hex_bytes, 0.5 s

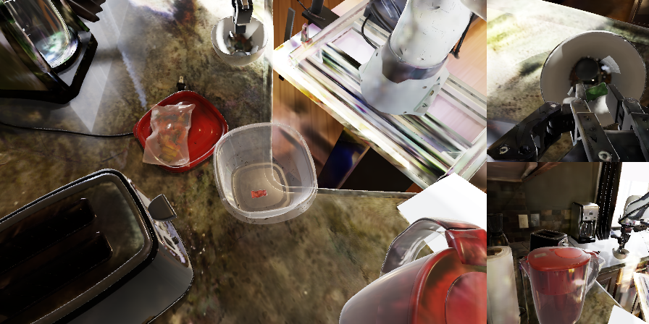R -7 461 547, 0 100 0, 17 0 -99, 27. Camera 554, 0 89 45, 100 0 0

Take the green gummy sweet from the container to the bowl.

7F680F984800800800FEB
